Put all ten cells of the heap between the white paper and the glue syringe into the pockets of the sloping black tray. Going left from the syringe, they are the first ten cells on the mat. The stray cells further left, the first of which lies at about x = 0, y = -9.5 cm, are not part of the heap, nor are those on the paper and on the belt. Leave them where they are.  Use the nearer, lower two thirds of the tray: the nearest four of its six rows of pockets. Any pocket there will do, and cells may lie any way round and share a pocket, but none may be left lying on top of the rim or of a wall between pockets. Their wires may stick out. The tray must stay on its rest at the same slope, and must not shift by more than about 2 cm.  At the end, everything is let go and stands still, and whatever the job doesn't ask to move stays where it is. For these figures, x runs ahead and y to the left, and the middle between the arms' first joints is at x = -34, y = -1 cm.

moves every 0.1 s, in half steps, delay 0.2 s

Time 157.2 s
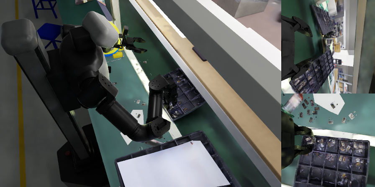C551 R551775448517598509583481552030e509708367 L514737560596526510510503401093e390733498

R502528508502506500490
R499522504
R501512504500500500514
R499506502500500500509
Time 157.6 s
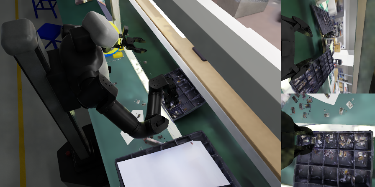C551 R555780452521597510586477545030e508711372 L514737560596526510510503401093e390733498

R497504503500500500506
R496504501
R496504501
R498502500
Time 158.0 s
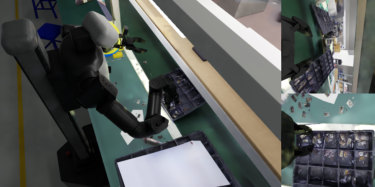C551 R555780453521597510586477545038e508712373 L514737560596526510510503401093e390733498

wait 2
R492484494
R484466487
R467468459499500502500
R448476435497498505500
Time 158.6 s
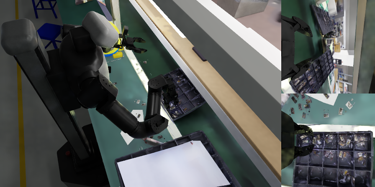C551 R553778452521597510586477545038e507711371 L514737560596526510510503401093e390733498

R433502414494498510500
R427520407495498512500
R425526401493500514500
R427524401493500514500e471472419
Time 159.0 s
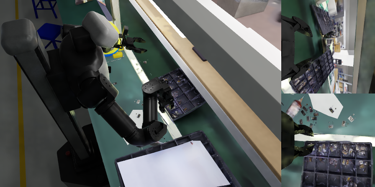C551 R542776439517598508587482546038e505709359 L514737560596526510510503401093e390733498

R436526411493498512500e472472429
R440530418493498512500
R455534443495498512500
R474536461494500510500
